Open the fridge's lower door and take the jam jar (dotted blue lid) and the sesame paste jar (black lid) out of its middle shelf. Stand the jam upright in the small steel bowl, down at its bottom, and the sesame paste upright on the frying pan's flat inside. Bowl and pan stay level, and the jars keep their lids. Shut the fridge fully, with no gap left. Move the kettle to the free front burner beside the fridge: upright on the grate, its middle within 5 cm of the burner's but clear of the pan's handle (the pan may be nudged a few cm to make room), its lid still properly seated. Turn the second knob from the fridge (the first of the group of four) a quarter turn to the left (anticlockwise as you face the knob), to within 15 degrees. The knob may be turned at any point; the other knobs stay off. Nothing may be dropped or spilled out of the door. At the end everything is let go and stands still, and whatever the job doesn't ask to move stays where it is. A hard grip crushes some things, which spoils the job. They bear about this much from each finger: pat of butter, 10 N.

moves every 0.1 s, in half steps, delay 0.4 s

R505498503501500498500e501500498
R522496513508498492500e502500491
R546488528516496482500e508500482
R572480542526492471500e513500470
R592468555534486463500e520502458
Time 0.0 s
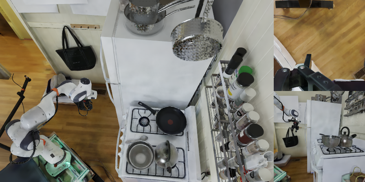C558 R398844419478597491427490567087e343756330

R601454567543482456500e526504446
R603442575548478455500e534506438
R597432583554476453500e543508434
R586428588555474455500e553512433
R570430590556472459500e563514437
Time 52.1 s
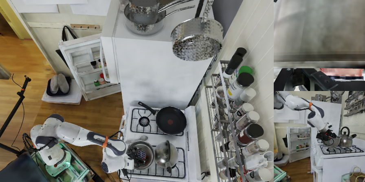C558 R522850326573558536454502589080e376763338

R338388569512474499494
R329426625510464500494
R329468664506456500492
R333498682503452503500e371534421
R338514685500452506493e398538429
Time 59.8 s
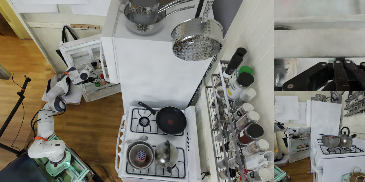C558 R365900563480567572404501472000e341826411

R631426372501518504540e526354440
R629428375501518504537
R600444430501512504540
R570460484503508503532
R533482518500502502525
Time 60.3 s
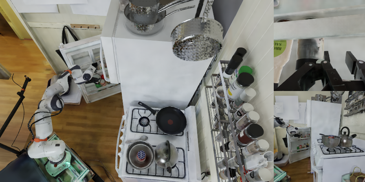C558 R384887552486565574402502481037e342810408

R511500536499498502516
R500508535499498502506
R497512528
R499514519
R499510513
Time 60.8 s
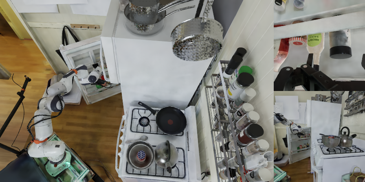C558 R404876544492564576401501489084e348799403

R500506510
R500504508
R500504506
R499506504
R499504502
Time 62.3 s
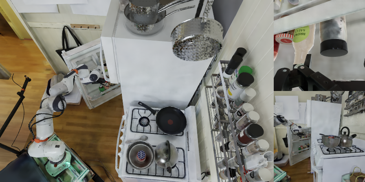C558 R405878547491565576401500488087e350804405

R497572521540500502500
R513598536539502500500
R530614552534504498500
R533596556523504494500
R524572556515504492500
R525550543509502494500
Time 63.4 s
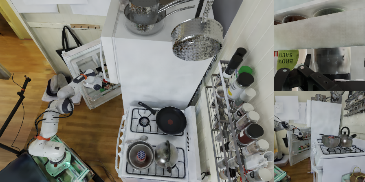C558 R401896558486543589401498485087e357822410

R526512498499506496460
R520512497497506497460
R516506496497504497460
R514498497497504495460
R514492497497504497460
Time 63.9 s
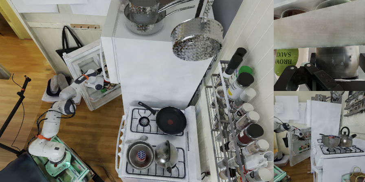C558 R405895560486541590401498486069e360827410

R514488497497504497490
R514488497497504497490
R514488497499504496490
R514488497499504496490
R510488498499504496490
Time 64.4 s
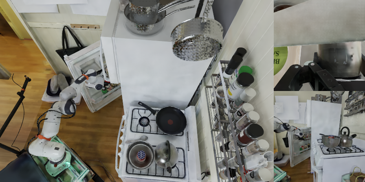C558 R406895560486541590401498486064e360828410

R508488498
R508488498
R508488498
R506488499
R504488499
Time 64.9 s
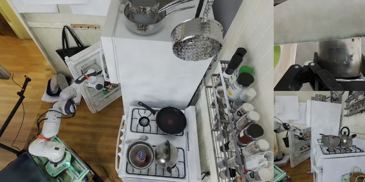C558 R407895560487542590401499486064e360827410

R500490500
R498494499
hold
hold
R501504496
R501504496
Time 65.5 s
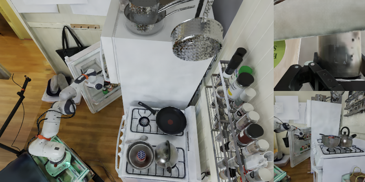C558 R408894560489542590401500488064e360827410

R501502498
hold
hold
hold
hold
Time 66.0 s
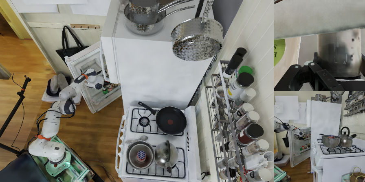C558 R407894560489543590401500488064e360827410

R498500500500496500490
R498500500500492500490
R496500499502486500490
R494500500502480501490
R487500499503478503490
R483500496502478501490
R468502496502478501490
R451500496502480501490
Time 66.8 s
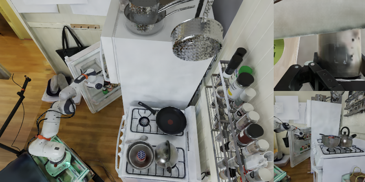C558 R407894560487543589401501485064e360826410

R433498496502480501490
R419498496504480499490
R407498499504478499490
R399498499503478497490
R393496502504478499490
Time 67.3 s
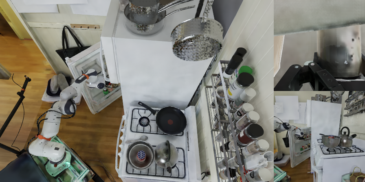C558 R402894559477543587403499475064e361826410

R390494505504476499490
R391492509504476501490
R395492510506476500490
R404490512509480502490
R414490511511482503490
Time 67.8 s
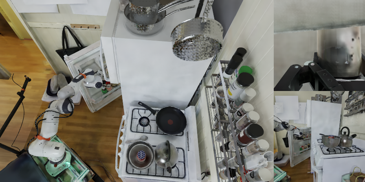C558 R389895559469544584406499466064e357822410

R431484511520486507490
R447478511528492512490
R470470512537498517490
R484464510542502520490
R496458509547504523490
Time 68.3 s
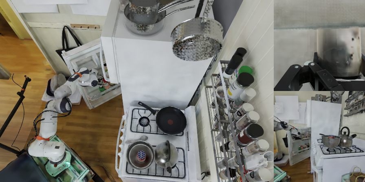C558 R370894561460543581410499456064e352822410

R504456507549506523490
R508454506551508522490
R509456504551508522490
R511458501551508522490
R513460501551508522490
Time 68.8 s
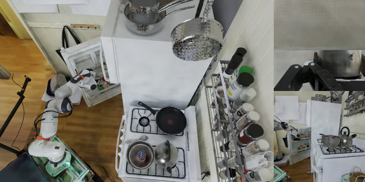C558 R363892563456524587411498455064e353822410

R517466502551508522490
R521470501553508522490
R523476502546510517490
R528480503541510515490
R532478498536510512490
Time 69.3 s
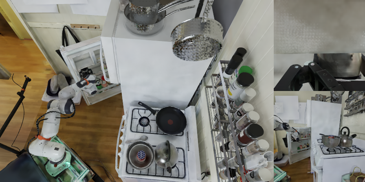C558 R361886563457496590410496457064e357823410

R537474491534508512490
R547466472539508515490
R557464455544508518490
R566468434548510519490
R573474422546510519490
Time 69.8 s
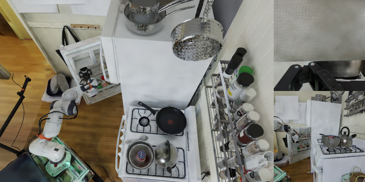C558 R360883561459476588410496457064e361828410

R575474413541510516490
R577472411534510514490
R576462407525510510490
R575456403516510506490
R576446390502510500490
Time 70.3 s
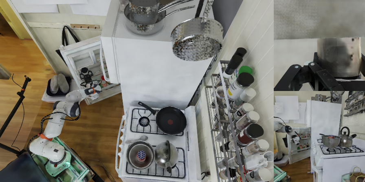C558 R365878552462455580411496455064e366830409

R575440378492508492490e513352460
R578434359475510484490e494308442
R582428341462512479490
R584422318451520479490
R587420303445528479490
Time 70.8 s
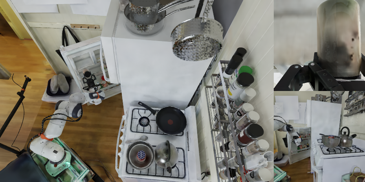C558 R376874537465446577411495456064e371823406

R585418289442536482490
R580416278442540482490e425282290
R574408275445542487490e421310258
R570400276448542490490
R567388281455544495490
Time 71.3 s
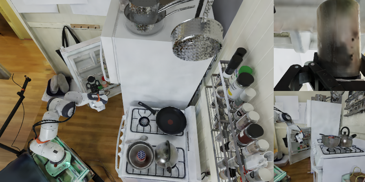C558 R393866512465473590407498463064e370791391

R567378283460544498490
R573366288465546499490
R578360291469548500490
R594358297475550500490
R608362304479552499490
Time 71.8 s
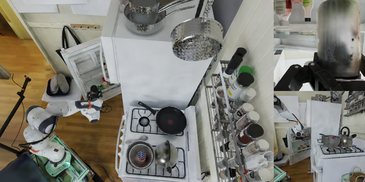C558 R410856473489514598401498489064e358761352

R626376320485552500490
R640388335489552499490e440540391
R659408359494550500490e463520450
R675424376496550499490
R695440400498548500490
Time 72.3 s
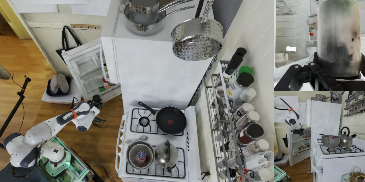C558 R426839436517539590402498520064e347759308

R714448416498548500490
R736456437496546499490
R751464456492546500490
R758472477490544500490
R759478495490540500490e618474718
